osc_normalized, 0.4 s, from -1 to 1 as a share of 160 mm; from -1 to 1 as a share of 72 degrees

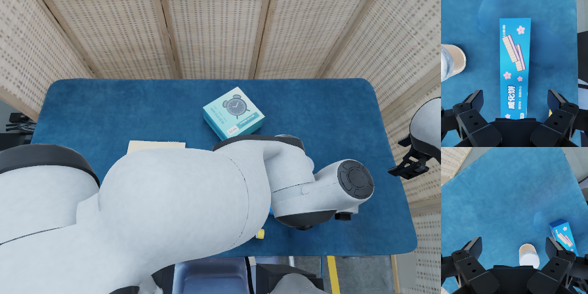R 375 -451 278, 0 0 -100, -87 49 0, 85. L 267 -232 124, 1 -1 -100, -100 9 -1, 85. Camera 154 5 838, 37 0 -93, 5 -100 2

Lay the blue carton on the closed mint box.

[0.000, 0.000, 0.000, 0.000, 0.000, 0.000, -1.00, 0.003, -0.001, 0.002, 0.000, 0.000, 0.000, -0.99]
